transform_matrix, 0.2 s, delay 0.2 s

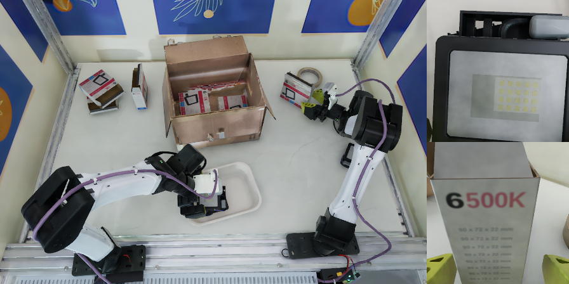R 508 -374 40, 69 70 -16, 71 -70 -1, 57. L 164 38 47, 4 -41 -91, -100 -1 -4, 93. Camera -175 18 942, 51 -3 -86, -7 -100 -1
right matrix: 0.114 0.710 0.695 0.508 0.107 -0.704 0.702 -0.374 0.988 -0.005 -0.156 0.040; gripper: 0.057
left matrix: -0.006 -0.999 0.043 0.164 -0.912 -0.012 -0.411 0.038 0.411 -0.042 -0.911 0.047; gripper: 0.093

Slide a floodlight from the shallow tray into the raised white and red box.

right matrix: 0.092 0.730 0.678 0.508 0.108 -0.684 0.722 -0.367 0.990 0.007 -0.142 0.038; gripper: 0.056
left matrix: 0.002 -1.000 0.004 0.157 -0.916 -0.003 -0.401 0.039 0.401 -0.003 -0.916 0.041
